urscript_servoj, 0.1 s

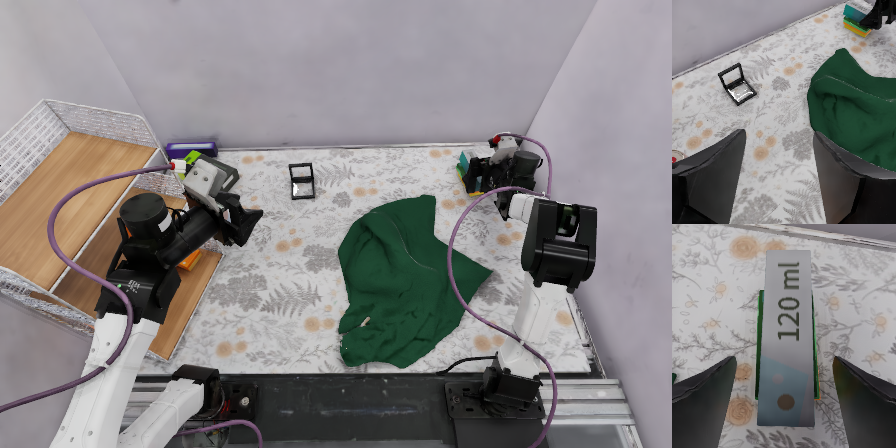R joints -13 127 79 22 -23 -9, 580 -378 72, 90 19 -40, 20 -98 -1, 75. L joints -9 51 59 -20 26 4, 288 189 347, 81 -56 -18, -57 -82 0, 57. Camera -121 7 903, 55 2 -84, 0 -100 -3
servoj([-0.2281, 2.2092, 1.3813, 0.3762, -0.3980, -0.1655]) # right
rq_move(49) # right
servoj([-0.1542, 0.8841, 1.0293, -0.3453, 0.4492, 0.0776]) # left
rq_move(97) # left

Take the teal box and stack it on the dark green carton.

servoj([-0.2407, 2.1078, 1.3768, 0.2724, -0.4051, -0.1708]) # right
rq_move(48) # right
